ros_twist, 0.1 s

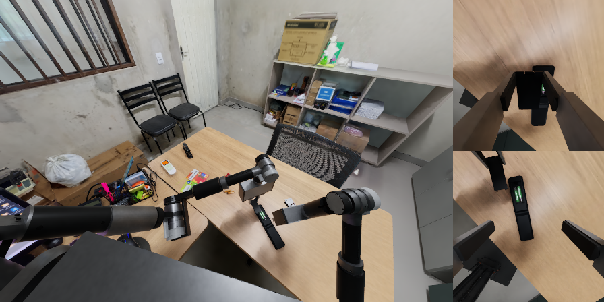R 438 -144 174, 27 14 -95, 44 -90 -1, 82. L 527 -18 89, 1 -1 -100, 59 -81 1, 30. Base. Head 14 43. Camera 139 20 767, 71 18 -68, 24 -97 0

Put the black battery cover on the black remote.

right_twist: {linear: {x: 0.000, y: 0.000, z: 0.000}, angular: {x: 0.00, y: 0.00, z: 0.00}}
right_gripper: {position: 0.082}
left_twist: {linear: {x: -0.006, y: -0.139, z: -0.120}, angular: {x: 0.04, y: 0.01, z: 0.00}}
left_gripper: {position: 0.027}
cmd_vel: {linear: {x: 0.000, y: 0.000}, angular: {z: 0.00}}
head: {pan: 0.00, tilt: 0.00}
